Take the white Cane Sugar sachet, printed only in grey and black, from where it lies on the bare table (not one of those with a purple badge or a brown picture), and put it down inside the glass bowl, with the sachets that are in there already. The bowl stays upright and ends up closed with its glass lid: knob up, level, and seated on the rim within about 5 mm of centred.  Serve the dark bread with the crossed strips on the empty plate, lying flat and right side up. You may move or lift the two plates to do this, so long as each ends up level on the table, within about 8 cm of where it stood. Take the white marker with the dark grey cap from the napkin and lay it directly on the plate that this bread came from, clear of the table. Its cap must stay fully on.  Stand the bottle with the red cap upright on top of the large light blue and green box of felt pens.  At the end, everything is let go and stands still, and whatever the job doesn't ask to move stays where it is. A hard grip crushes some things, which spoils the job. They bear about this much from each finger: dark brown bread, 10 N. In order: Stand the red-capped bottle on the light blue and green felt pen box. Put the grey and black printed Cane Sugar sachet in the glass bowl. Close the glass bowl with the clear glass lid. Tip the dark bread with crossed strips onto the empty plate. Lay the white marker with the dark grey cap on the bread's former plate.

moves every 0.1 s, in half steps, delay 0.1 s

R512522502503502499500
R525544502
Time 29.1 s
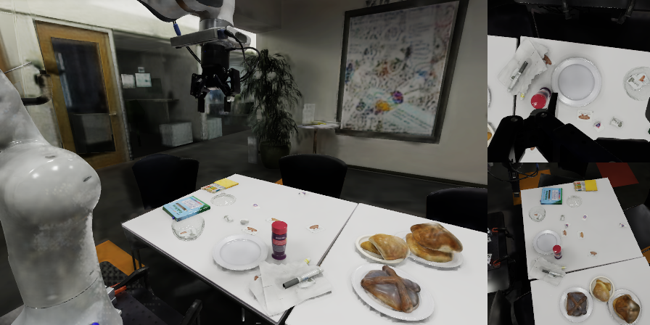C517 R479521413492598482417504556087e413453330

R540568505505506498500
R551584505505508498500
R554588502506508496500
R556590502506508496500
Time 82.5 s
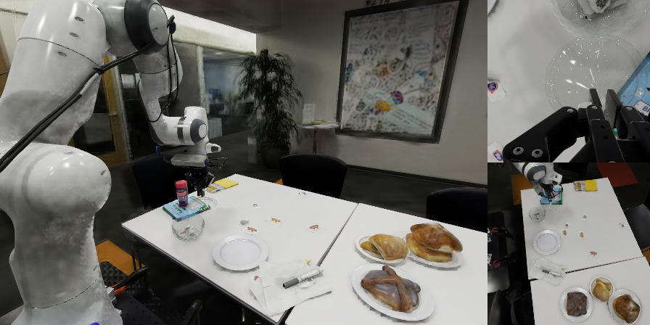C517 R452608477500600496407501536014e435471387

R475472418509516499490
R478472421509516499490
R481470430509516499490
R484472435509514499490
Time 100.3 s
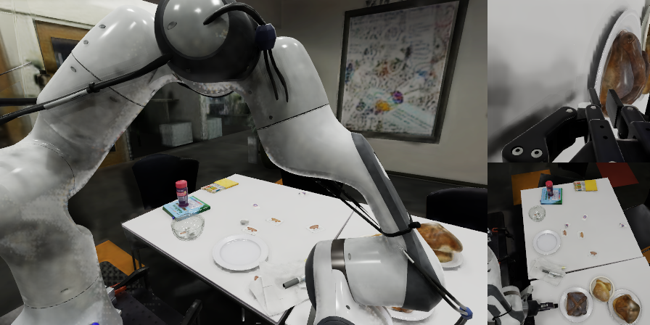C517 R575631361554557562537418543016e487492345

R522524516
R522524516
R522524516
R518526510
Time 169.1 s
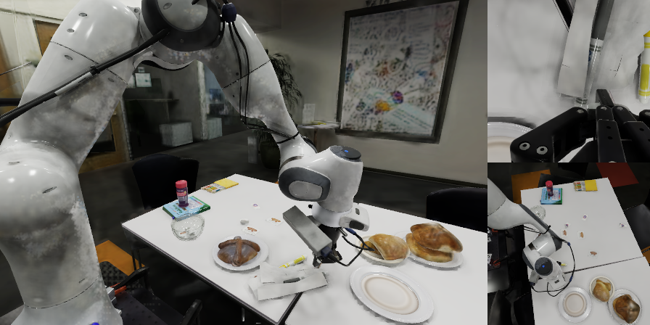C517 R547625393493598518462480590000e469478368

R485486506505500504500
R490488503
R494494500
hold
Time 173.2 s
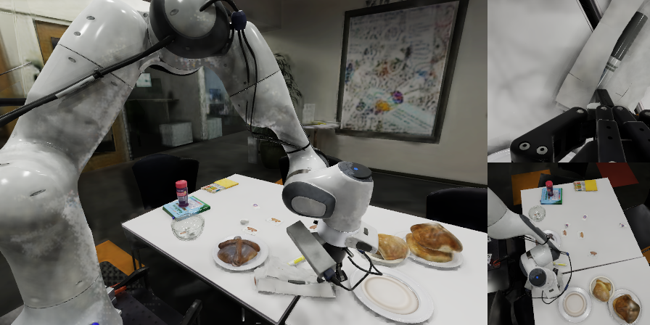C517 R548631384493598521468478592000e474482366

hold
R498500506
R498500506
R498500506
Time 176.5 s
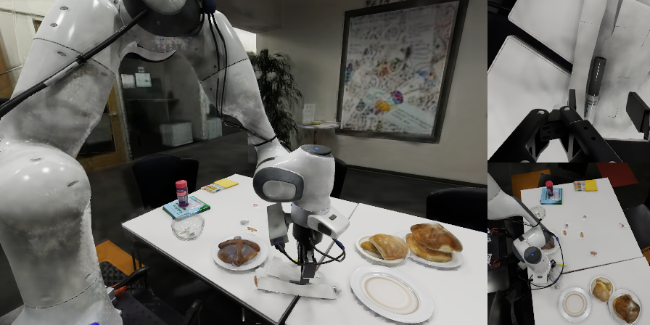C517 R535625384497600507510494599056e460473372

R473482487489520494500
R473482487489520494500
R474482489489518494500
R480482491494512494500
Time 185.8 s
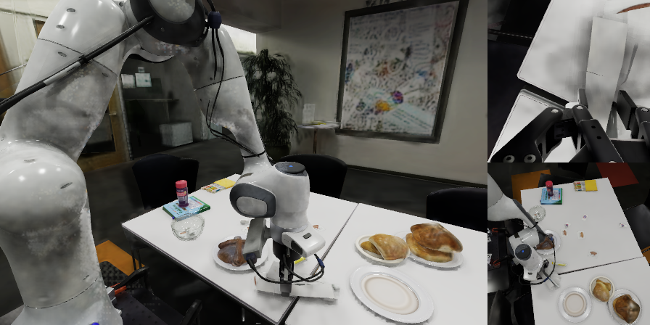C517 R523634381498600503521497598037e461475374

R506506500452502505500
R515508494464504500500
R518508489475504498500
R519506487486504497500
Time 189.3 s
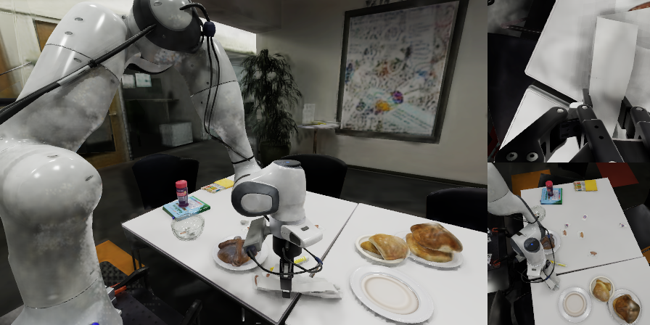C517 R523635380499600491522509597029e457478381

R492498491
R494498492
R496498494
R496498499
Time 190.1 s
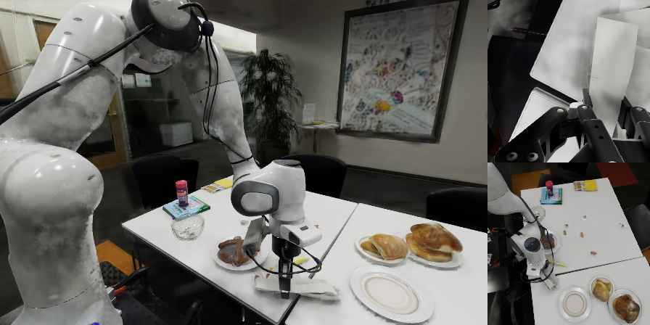C517 R522635379498599490523511597029e457478382

hold
R500498500502500501514
R500498500502500501508
R500498500502500501507
hold
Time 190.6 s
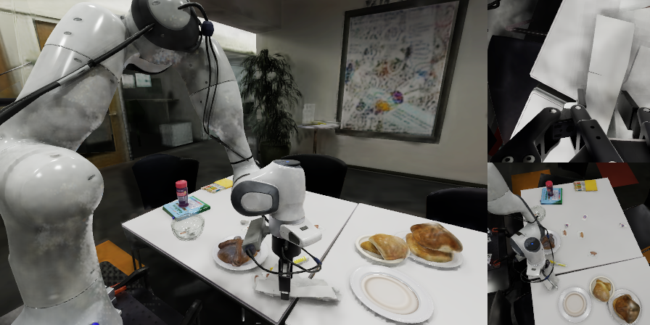C517 R522635379498599490523511597038e457478382

hold
hold
hold
hold
hold
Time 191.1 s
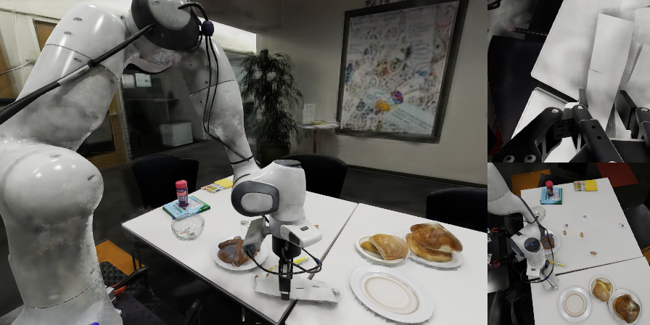C517 R523635378498599490523511597037e457478382

hold
hold
R499484504
R497468501
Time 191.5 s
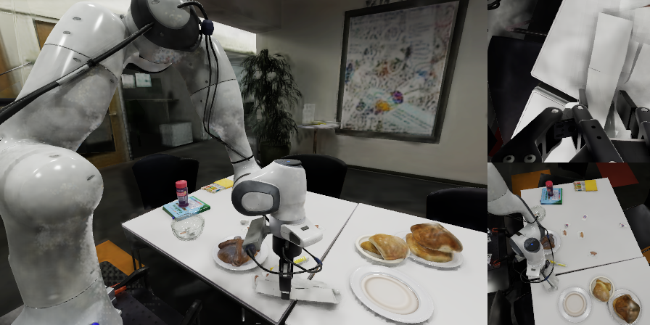C517 R523635378498599490523510597037e457477381

R500454500
R499442496
R516440497
R530444498
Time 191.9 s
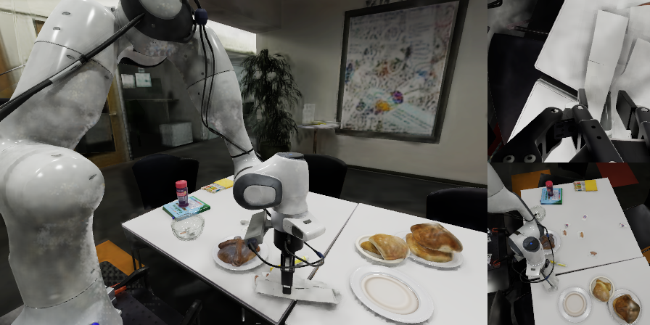C517 R524629378497600491522509597037e455474379

R558458498498500499463
R581470498501498498463
R598480497501496498466
R606492494503494497477
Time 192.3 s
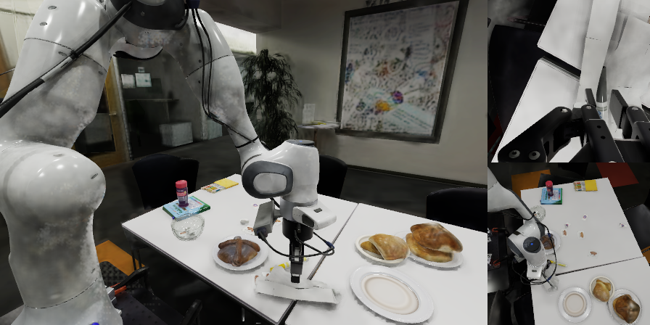C517 R530622378497600493521507597018e454471375

R604504493503490497487
R592516495503490499500
R578522501503492499500
R564524505503492499500
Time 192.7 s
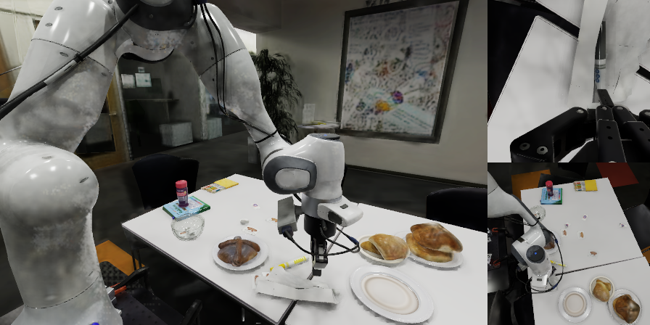C517 R543619376499600497518503598000e458473373

R545524509
R539524511
R534522512502496501500
R534522512
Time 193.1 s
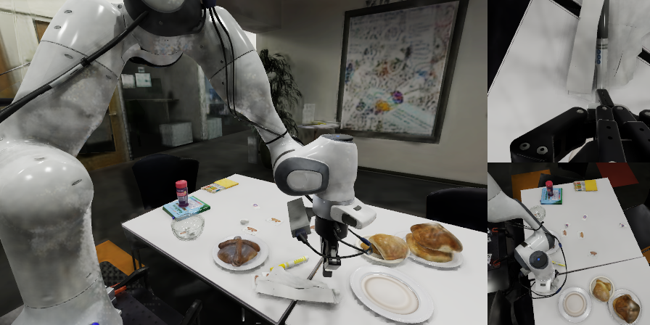C517 R548619376499600498515502599000e462475373

R535522510
R535522508503498499500
R533522509
R531522508
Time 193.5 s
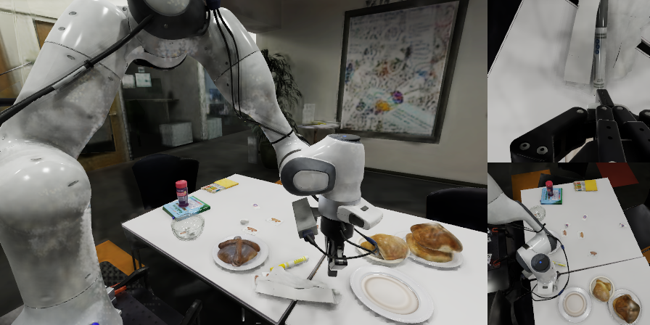C517 R552619376500600500514500599000e464476372

R525522508
R518522510
R513522511
R511522510
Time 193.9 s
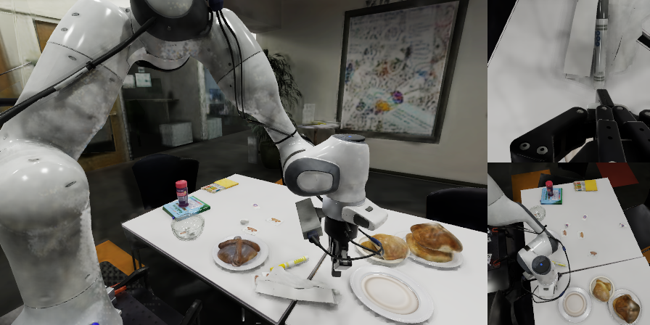C517 R554619376500600500513500599000e465477372

R511522510
R511522510
R510520508
R509516505
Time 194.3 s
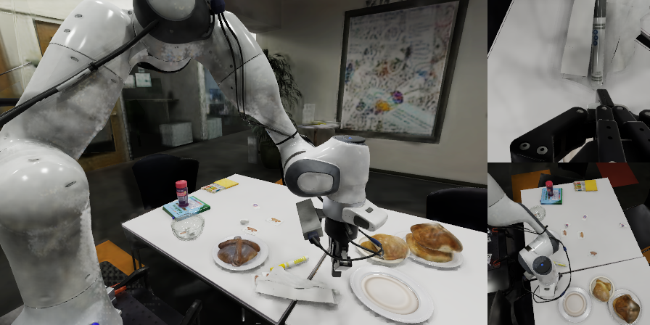C517 R554620377500600501514499599000e466478373

R506508502
hold
R499496502
R497494501
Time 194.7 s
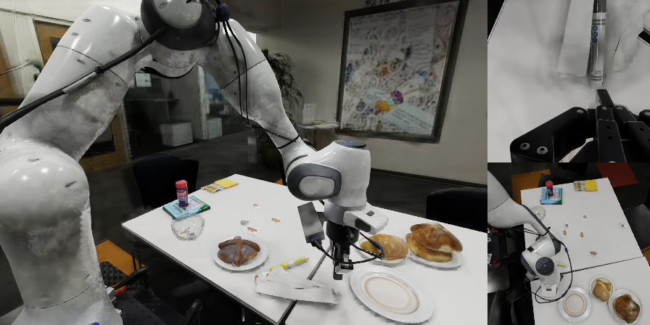C517 R556622377500600500513500599000e467480374

R496494501
R496494501
R496494501
R496494501
R496494499
R496494499
R496496499
R494496498
R494498498
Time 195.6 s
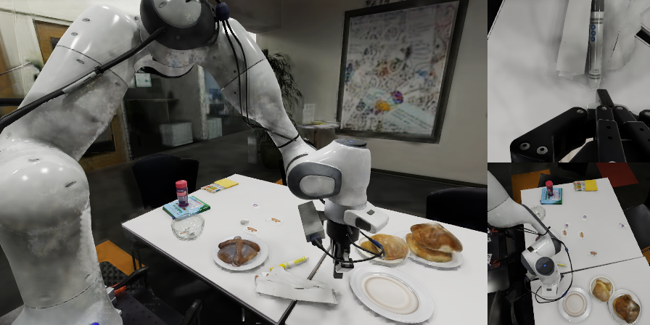C517 R556622377500600500513500599000e467480374

R495500496
R495500496
hold
hold
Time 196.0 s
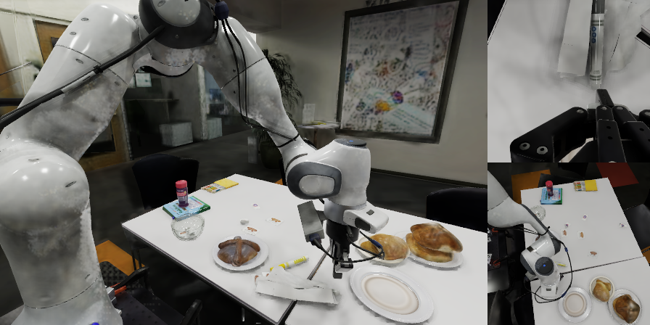C517 R555622377500600500514500599000e467480374

hold
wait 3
R503514486514492496500
R504526476529486491500
R505524474526490492500
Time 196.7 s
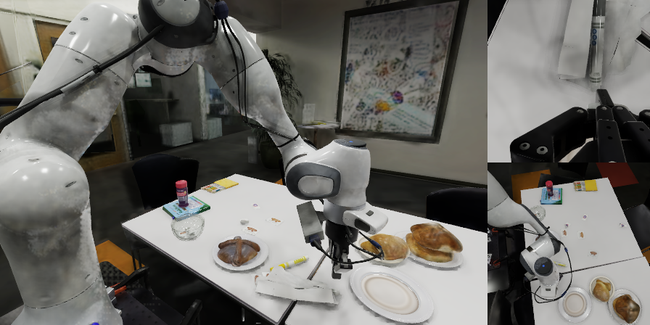C517 R555622377500600503511497599000e467479373

R508526471522492491500
R508524482518494491500
R507520498513496492500
R506524502508498494500
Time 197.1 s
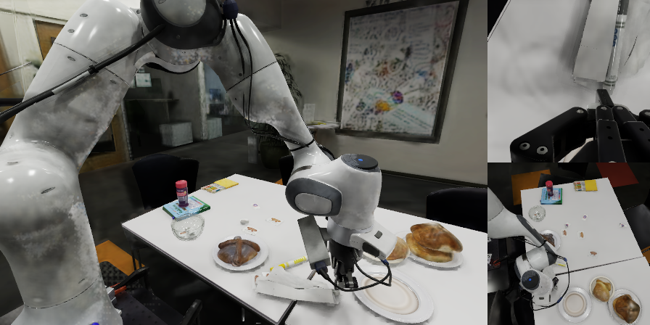C517 R555626372502599515506485599000e471479366

R507526504
R508528503
R508528501
R510532497
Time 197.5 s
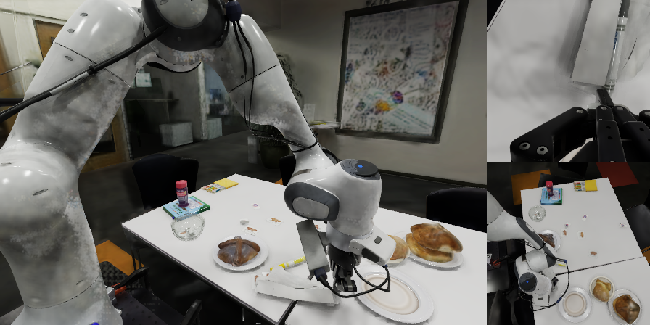C517 R554628373503598518505482598000e473480364

R512534496
R512538496
R514536496
R515532499
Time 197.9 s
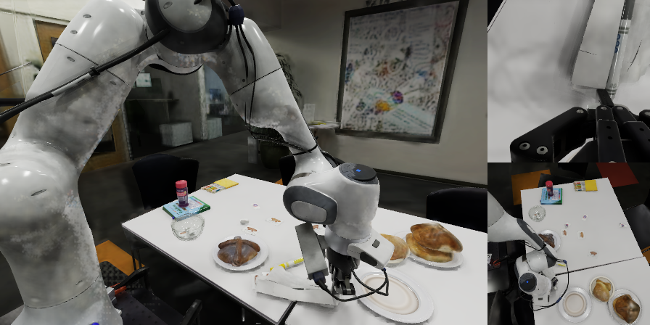C517 R553630373503598518505482598000e473481365

R517526499
R519522500
R519520500
R519520500
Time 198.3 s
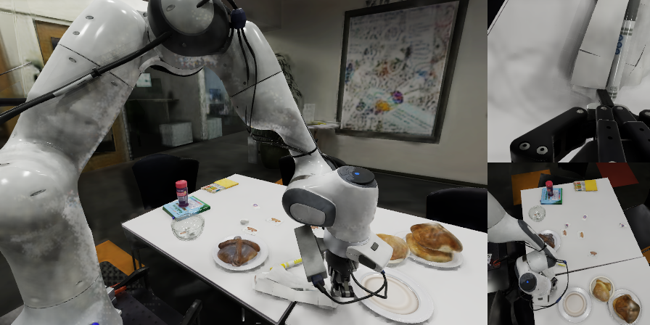C517 R553631373503598517505483598000e474482365

R517518499
R513514498
R509508499
hold
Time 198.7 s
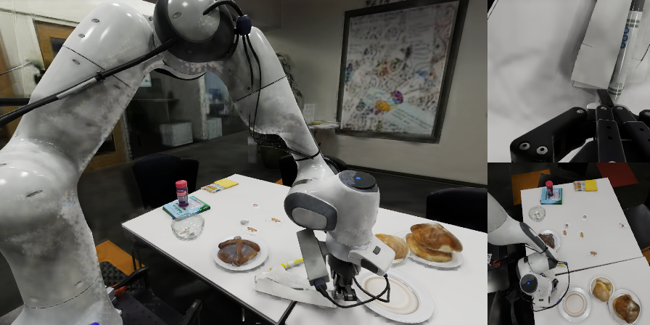C517 R555634373504598517505482598000e476484365

hold
R497496501
R496496501
R496496501
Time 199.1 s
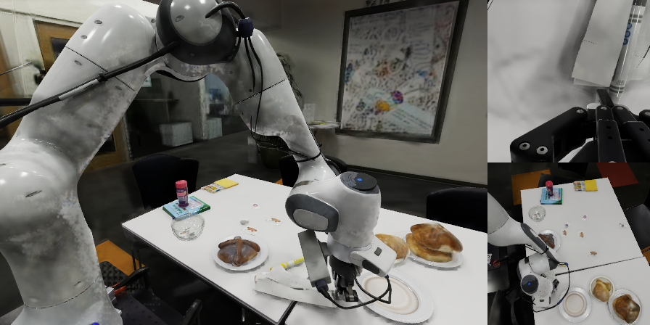C517 R556634373504598517505482598000e477484365

R496496501
R496496501
R496496501
R496496501
R496496501
R496496501
R496496501
R496496501
R496496501
R496496499
R496498499
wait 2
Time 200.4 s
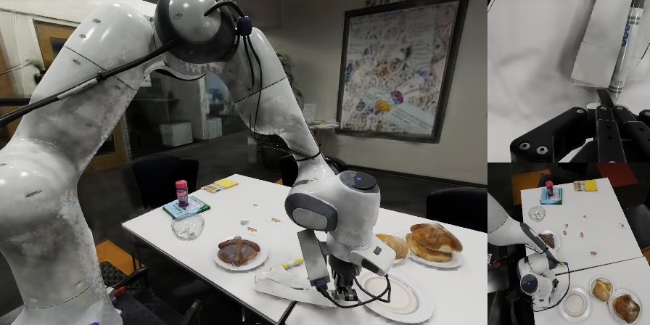C517 R555634373504598518506482598000e476484364

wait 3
R497508501
R495514502
R497522503
R499526502
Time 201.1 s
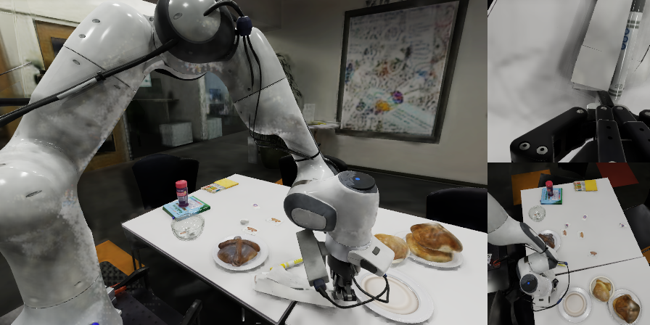C517 R555634373504598518505482598000e476484365

R502530501
R503536497
R506538496
R508540496
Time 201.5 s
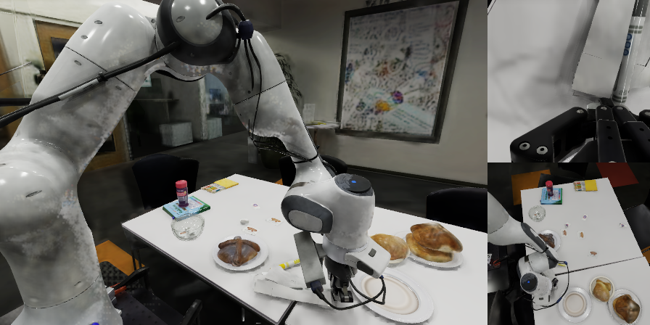C517 R553636374504598517505482598000e476484365

R509532499
R510528501
R510530501500500500514
R509530503500500500505
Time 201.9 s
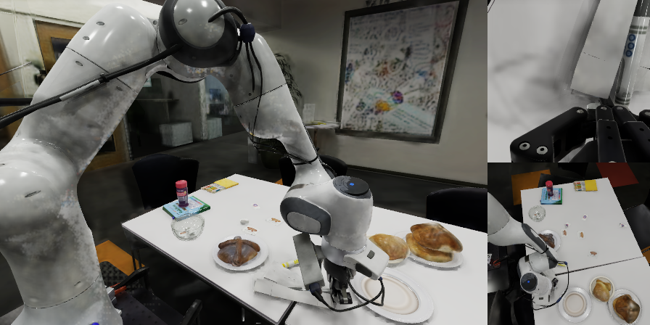C517 R553637374504598517505482598001e477485365

R509532503500500500505
R506534496
R506532496499502502505e518524502
R506534496
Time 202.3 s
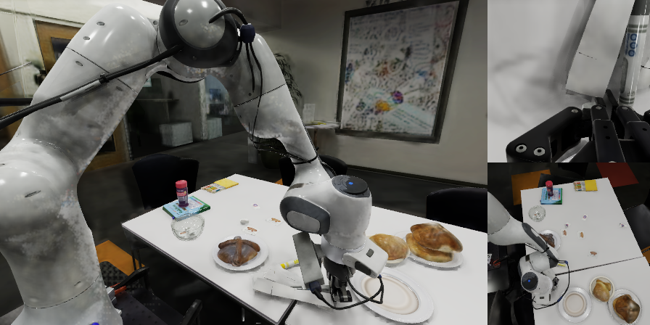C517 R554637375505598518504482598008e477485365

R505534498499502502505
R505536498
R505536498499502502505
R505538498
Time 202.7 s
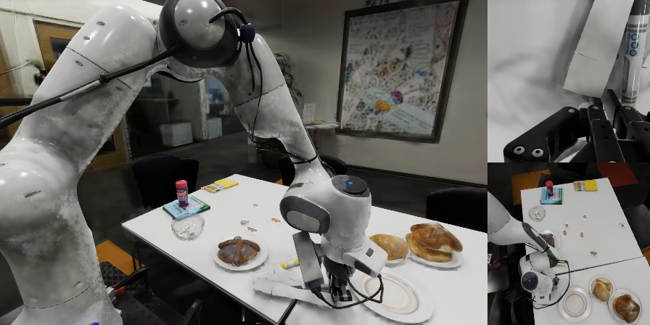C517 R554636376505598518504482598013e477485365

R505538498
R505540498
R505540498497502503505
R504540499497502503505
